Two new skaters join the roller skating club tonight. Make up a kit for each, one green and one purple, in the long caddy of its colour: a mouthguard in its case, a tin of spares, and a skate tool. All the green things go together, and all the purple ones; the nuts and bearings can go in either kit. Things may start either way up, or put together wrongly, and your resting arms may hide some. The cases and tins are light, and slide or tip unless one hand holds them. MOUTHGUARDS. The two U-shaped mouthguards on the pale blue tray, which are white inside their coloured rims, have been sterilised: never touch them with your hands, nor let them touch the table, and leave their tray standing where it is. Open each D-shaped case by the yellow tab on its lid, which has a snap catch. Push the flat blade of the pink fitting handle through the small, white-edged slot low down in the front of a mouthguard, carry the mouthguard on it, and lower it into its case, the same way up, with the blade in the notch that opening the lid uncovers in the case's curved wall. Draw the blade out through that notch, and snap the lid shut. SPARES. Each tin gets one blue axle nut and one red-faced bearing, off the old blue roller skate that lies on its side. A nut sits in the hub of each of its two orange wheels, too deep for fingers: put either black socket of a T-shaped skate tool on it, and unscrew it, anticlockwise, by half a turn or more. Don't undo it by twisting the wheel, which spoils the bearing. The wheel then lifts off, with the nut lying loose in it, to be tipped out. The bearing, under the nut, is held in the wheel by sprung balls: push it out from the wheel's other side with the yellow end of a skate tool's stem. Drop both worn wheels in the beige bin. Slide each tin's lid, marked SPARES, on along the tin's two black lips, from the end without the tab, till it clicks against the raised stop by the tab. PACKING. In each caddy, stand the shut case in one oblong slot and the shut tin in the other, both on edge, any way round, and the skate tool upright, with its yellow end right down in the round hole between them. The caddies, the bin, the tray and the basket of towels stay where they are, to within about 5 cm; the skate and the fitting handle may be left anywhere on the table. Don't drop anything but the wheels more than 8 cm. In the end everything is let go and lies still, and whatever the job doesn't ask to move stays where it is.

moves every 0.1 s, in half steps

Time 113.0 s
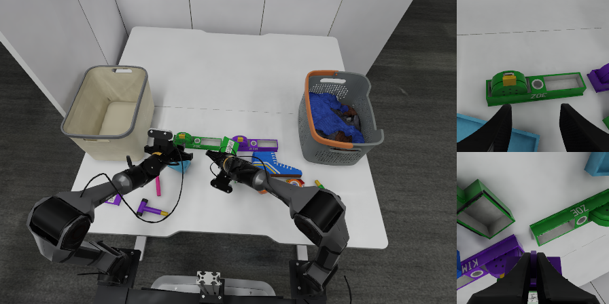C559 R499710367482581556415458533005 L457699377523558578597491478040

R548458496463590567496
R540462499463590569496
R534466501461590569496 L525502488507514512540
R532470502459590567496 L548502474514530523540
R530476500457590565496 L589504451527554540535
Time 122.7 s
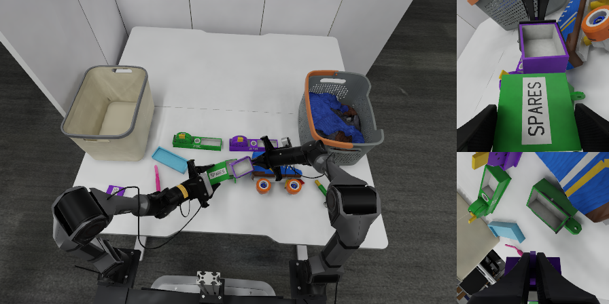C559 R525709364430568521542563435005 L492706350568538563530563429064

R578456420543458435496 L534538467477510492490
R584468415543454429496 L560568439459516487490
R584480419539454429496 L580592422447520484490
R582498420533452429496 L594598411439522483490
R582506420531450427496 L600596410434520481490
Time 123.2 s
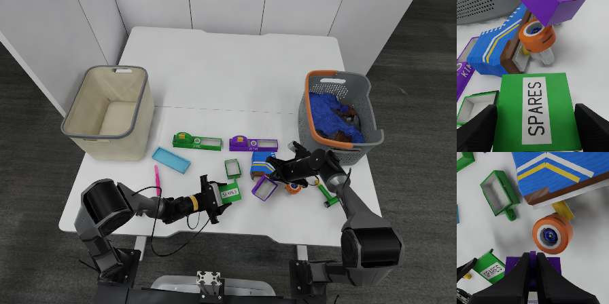C559 R541704346459589521585545472005 L504721335577549541526534410064

R588524415524442422496 L592588417437516483490
R592536411520436418496 L584584423441514484490
R581538426515442429496 L557568452461510491490
R568536443510448441496 L532554477479504494490
R540518475509468465496 L514538497494502496490
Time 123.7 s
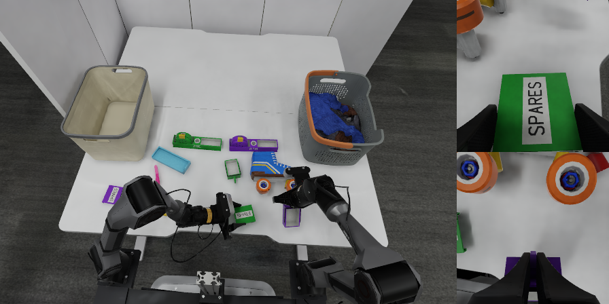C559 R557712327496598517599501513005 L516736323583553519521502402064

R520502496509484483496 L508528503
R507492512510494495496 L506516506
R501490514510498499496 L505510508
R499492514508498499496 L505506508
R499492514508500499496 L505504508
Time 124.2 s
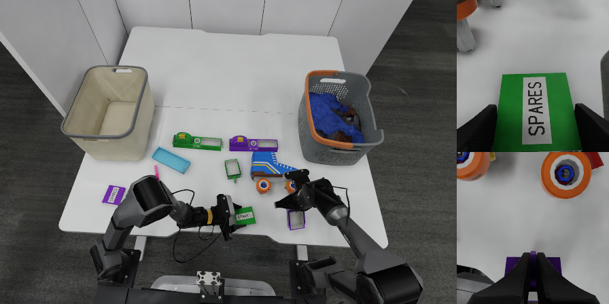C559 R558712326500598519598497518005 L517738322583552518520501402064

R499494512506500500496 L505504508
R499494508 L503504508
R498496506 L502504506
R498496504 L500504504
R498498504 L498502504
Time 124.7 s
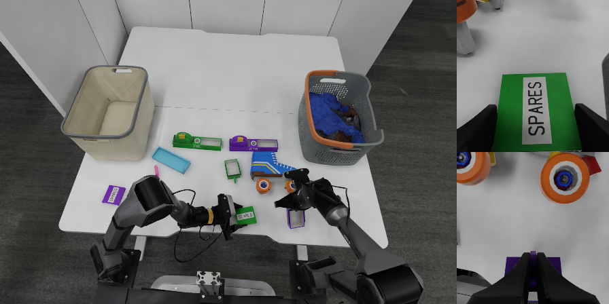C559 R558712327500598521598496519005 L518739323584551518520502402064

R500498502 L498502504
hold
hold
L498502500498498502520
L498502500498498502520
